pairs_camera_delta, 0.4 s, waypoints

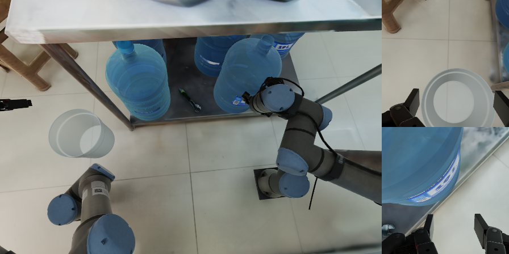R 277 -95 775, 12 -5 99, 78 63 -6, 51. L -595 -79 585, -8 -21 97, 99 -9 6, 87. Camera 1089, 5 -28 -96

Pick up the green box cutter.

R: position x=-107 y=-6 z=+66 rotation rx=-2.8 ry=+7.7 rz=+33.9 grip=+1
